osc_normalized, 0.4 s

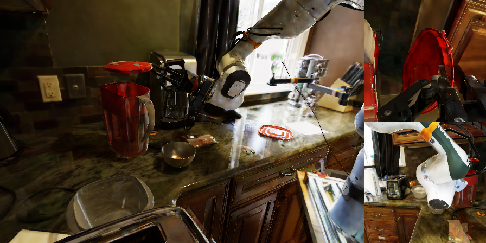R 663 -10 328, 77 52 37, -41 -4 91, 13. Camera 343 594 413, 31 -87 -37, -94 -35 4

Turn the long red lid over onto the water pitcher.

[-0.001, -0.008, -0.008, 0.049, 0.024, 0.005, 1.00]
